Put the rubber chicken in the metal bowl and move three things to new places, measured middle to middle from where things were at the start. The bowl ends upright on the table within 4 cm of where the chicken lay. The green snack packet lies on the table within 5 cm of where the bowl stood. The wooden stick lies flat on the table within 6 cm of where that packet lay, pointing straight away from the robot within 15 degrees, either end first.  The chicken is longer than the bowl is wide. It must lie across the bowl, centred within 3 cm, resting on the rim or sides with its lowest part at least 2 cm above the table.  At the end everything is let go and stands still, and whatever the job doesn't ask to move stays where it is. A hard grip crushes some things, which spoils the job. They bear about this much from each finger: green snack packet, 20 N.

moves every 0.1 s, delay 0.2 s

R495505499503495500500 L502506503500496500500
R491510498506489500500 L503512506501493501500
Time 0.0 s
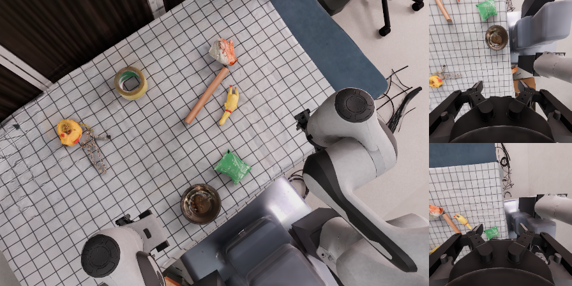C581 R561748289499600495549496413085e619660189 L451748227502600497550496413085e509660127

R481521495505476500500 L507526513497484498500
R474532491504466499500 L512541519493477495500
R467541489502457499500 L516556525490471490500
R463547490501452499500 L516565530488467488500
R461551491500449498500 L515569532487464485500
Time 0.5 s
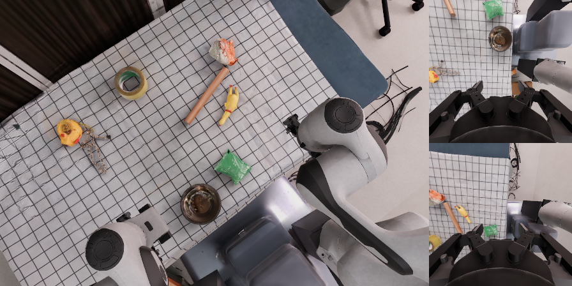C581 R555752288498600500567501425085e619660191 L453752229504600495562494422085e507659131

R460552492500448498500 L514568535487463484500
R460553493499448498500 L513567537489462482500
R460552494499448498500 L512566539490462482500
R460552494499448498500 L512563537492464482500
R460552495500447498500 L511559535493466483500
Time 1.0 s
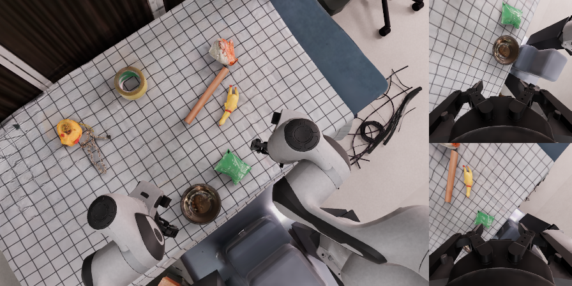C581 R539768283499600501598501479085e615655205 L461775239525596489586473456085e495653155

R459551495500447498500 L508548529495473486500
R458551496500447498500 L505538523496478489500
R459549498500449498500 L501524516497486493500
R460548499499452498500 L499513511498491496500
R467540500499461498500 L498506508499495498500
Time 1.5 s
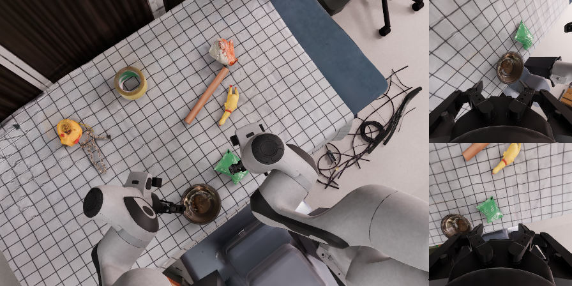C581 R524785279499600501590501544085e600652221 L465792248545589495589455489085e483655175

R473533501499470499500 L498503506500496499500
R482522503499482499500 L499503504500497499500
R489513503499490500500 L499503503500497499500
R494507503499495500500 L499504502
R496504502 L499504502
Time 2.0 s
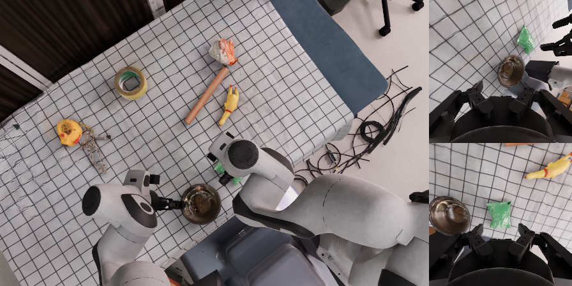C581 R514796278500600501564499577085e585654230 L465794250546589497588453493085e481656178

R498503501 L500503502
R498503500 L500502502
R499504500
R499503500
R499503500
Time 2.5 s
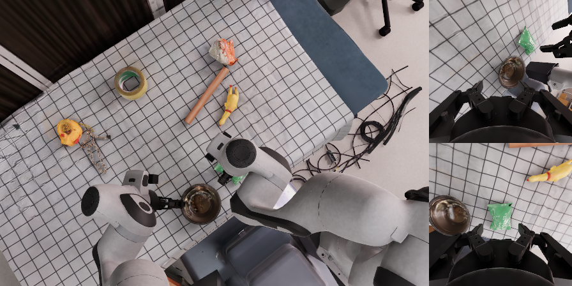C581 R513797279500600500562500579085e584655231 L465795250547588497588453495085e480656179

hold
hold
hold
hold
hold
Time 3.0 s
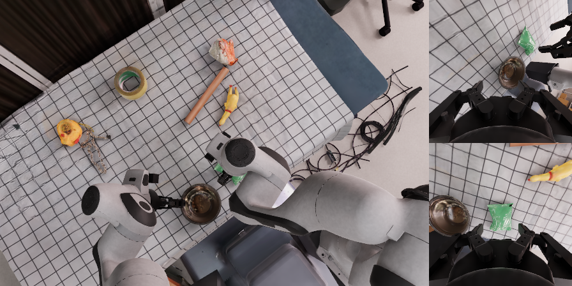C581 R513798279500600500562500579085e582655231 L465795251547588497588453494085e480656180

hold
R500506500 L504504499500500500460
R500513500 L507509498500500500460
R500529500 L514521498500500500463
R500543499500499500500 L519531496500500500471
R501547498 L521535495499501500480
R502547498 L520534494500502500489
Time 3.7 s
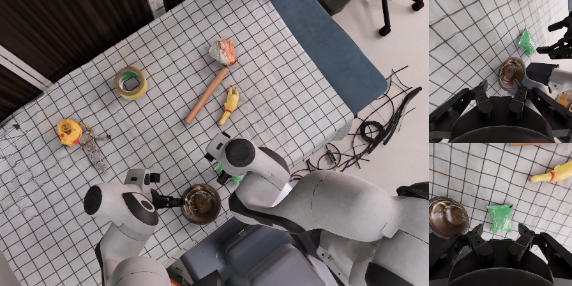C581 R512801279499600500562500579085e580656233 L466797251547588498588453495059e480657181

R501538497 L515528495
R498528497 L511522496
R496519498 L508516496
R496514498 L506513496
R497510499 L505509496501503500500
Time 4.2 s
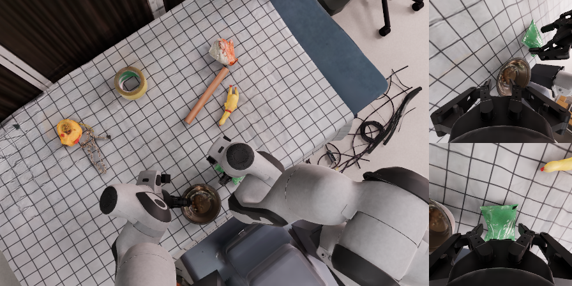C581 R514815279500600500561500579085e569662239 L472807251547588497588453497043e478659187

R497506499 L504506496501503500500
R497503498 L503504496501503500500
R497501498 L502503497502503500500
R498500498 L502502497502503500500
R498500498 L502502497
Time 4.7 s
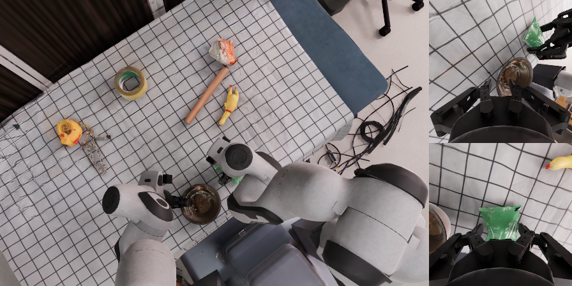C581 R513818279500600500561500579085e566663241 L473809251547588497588452497043e477660189

L501502496
L500501497
L498500498
L498500499
hold
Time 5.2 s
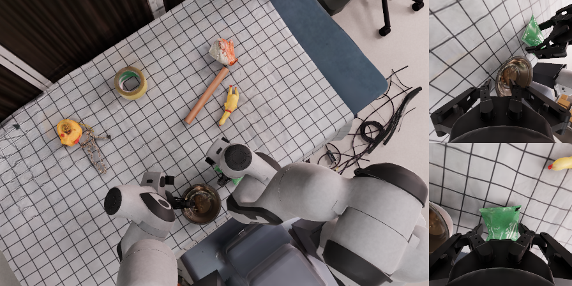C581 R513818278500600500561500579085e566663241 L474810250547588497588452494043e477660189

hold
hold
hold
hold
R500500500500499500495 L500499500500500500460
R500500500500499500495 L500499500500500500460
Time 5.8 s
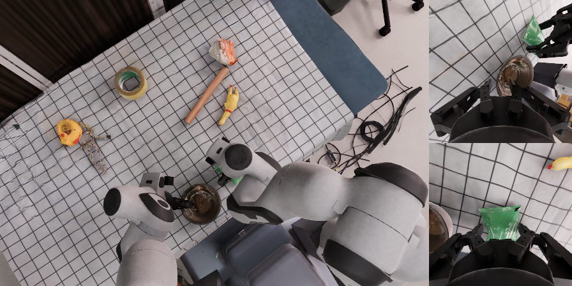C581 R513818278500600500561500579085e566663241 L474810250547588497588453494043e477660189

L500499500500500500460
L500499500500500500469
R501494500 L500499500500500500478
R501488500 L500498500500500500487
R501471500 L500490500500500500490
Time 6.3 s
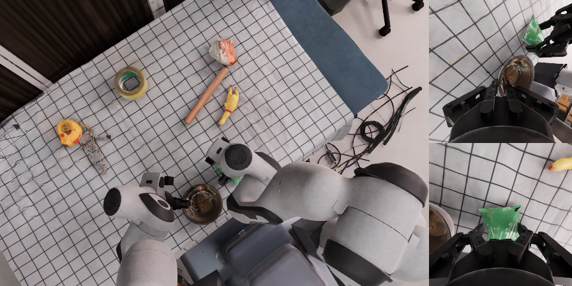C581 R513818279500600500561500580080e567663241 L474810250547588497588453494012e477660189

R501455500 L500482500500500500490
R503441499 L500463500500500500490
R505432499 L501446499
R507439498 L501443497
R510451498 L500447494
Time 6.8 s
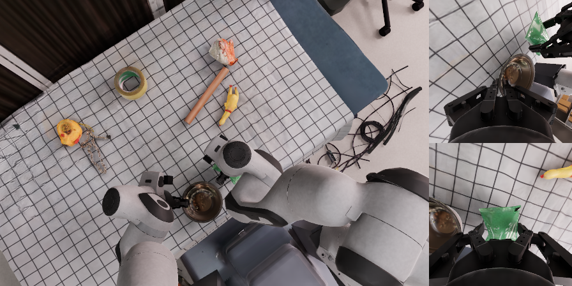C581 R511810279499600499560501580080e572660238 L473806251548588499588452493010e479659187

R511469497 L500464491497499501490
R513483497 L501480489496499501490
R513492496500501497500 L501492488495500501490
R513496496500501497500 L501497488495500501490
R512496497500501497500 L500498489495500501490
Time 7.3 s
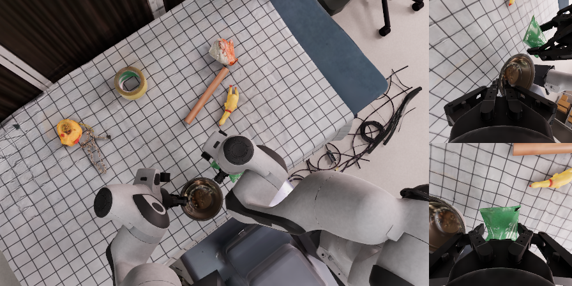C581 R510796279498600499560502580080e582655231 L474792253548588501588452493010e484655176

R511495498 L500497491495500501490
R509495498 L500496493496500501490
R506494499 L499496496
R504495499 L499496498
R502497499 L499498499
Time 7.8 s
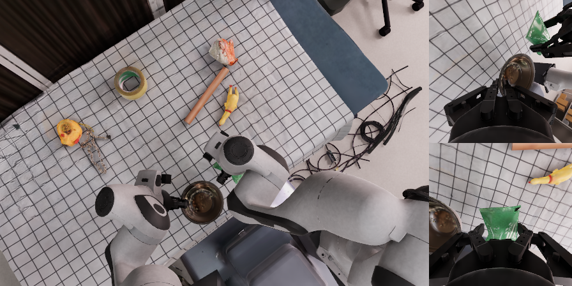C581 R512796279500600499560501580080e583655231 L474792250547588497588453494010e484654175

hold
hold
R498502500
R498502500
R498502500
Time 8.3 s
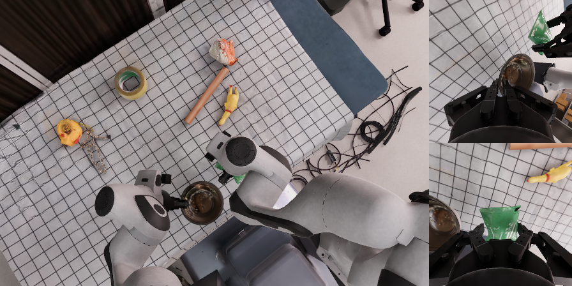C581 R513795278500600499561500579080e585654230 L474791250547588497588453495010e485654174

R498502500
R498502500
R498502500
R498502500
R492502493 L492501496
R485502487 L483501490
R470502470 L463500477
R456501456 L446500466
R443505442500501500500 L431499456
R436508435 L423499450
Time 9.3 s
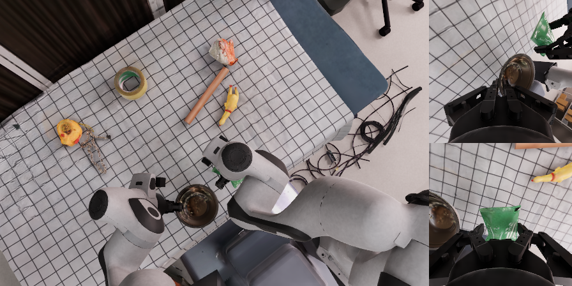C581 R510795274500600499561500579080e584655229 L468792246546589496589454496010e484654174

R441527441 L424498452
R448545451 L427497457502502498490
R464555471 L442498470502502498490
R476558487 L455500481501503498490
R485550498 L473503494501503499490
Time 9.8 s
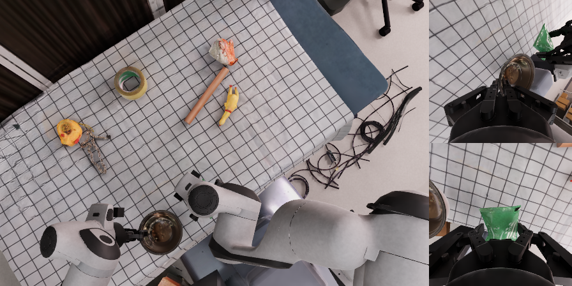C581 R491800251500600500561500579080e573658228 L440791226546589498589454497010e478654170

R488538503 L486504502500503499490
R489525504 L494504506500503499490
R490517504 L497504507500503499490
R490509504 L497503507500503499490
R491505503 L497503507500503499490
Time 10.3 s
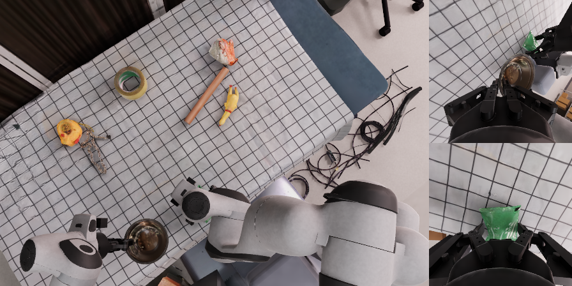C581 R488816248502600499561499579080e559665233 L432791222546589498589454497010e475655170

R492502503 L497503506
R493501502 L498502505
R493501502 L499502503
R495502502
R496502502
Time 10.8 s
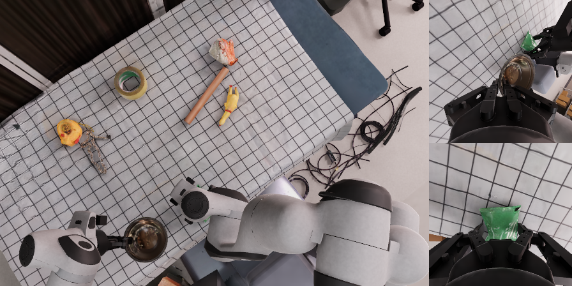C581 R487817249501600499561500579080e557666234 L431792223547588497588453495010e474656172

R498502501
L501498499
L501498499
L501498499
L500498499
